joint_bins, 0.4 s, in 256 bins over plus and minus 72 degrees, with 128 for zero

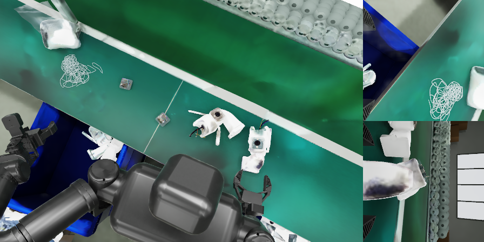R joints 77 -22 -3 -137 -9 -25 -9, 221 -249 483, 98 10 -18, 10 -99 0, 94. L joints 121 23 74 -131 98 8 1, 89 637 512, 52 36 -78, 56 -83 0, 94. Camera 85 20 1554, 20 7 -98, 34 -94 0

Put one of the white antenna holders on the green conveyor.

119 128 130 129 127 135 127 255 128 128 128 128 128 128 128 255
